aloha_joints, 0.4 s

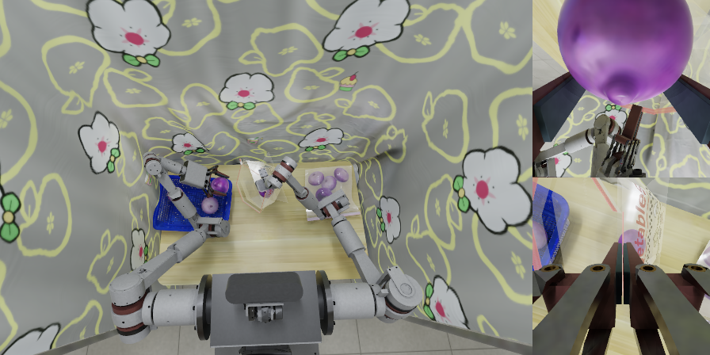R joints 159 -106 -119 -92 26 136 32, 438 -8 288, 33 11 -94, 33 -94 1, 1. L joints -127 -115 83 -119 -42 147 -129, 429 147 287, -10 -71 -70, 99 -13 0, 68. Camera 63 -7 1347, 35 -1 -94, -3 -100 0
[-2.209, -2.013, 1.442, -2.071, -0.735, 2.566, -2.250, 0.87, 2.777, -1.846, -2.079, -1.604, 0.456, 2.369, 0.563, 0.01]

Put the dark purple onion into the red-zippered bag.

[-2.194, -2.019, 1.703, -2.119, -0.842, 2.484, -2.642, 0.60, 2.777, -1.846, -2.079, -1.604, 0.456, 2.369, 0.563, 0.00]
